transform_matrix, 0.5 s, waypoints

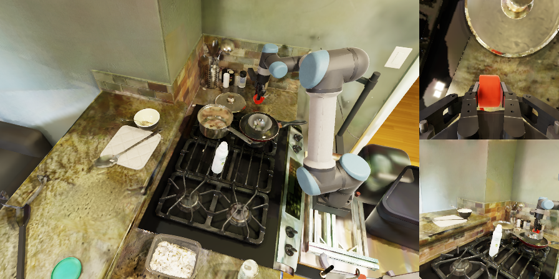R 436 -484 86, 6 8 -99, 42 -91 -5, 28. Camera 393 680 1025, 18 -62 -76, -96 -28 0
matrix: 0.905 0.422 0.061 0.436 0.417 -0.905 0.084 -0.484 0.091 -0.050 -0.995 0.086; gripper: 0.028

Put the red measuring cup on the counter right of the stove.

matrix: 0.905 0.422 0.059 0.436 0.417 -0.905 0.083 -0.485 0.089 -0.050 -0.995 0.064; gripper: 0.000
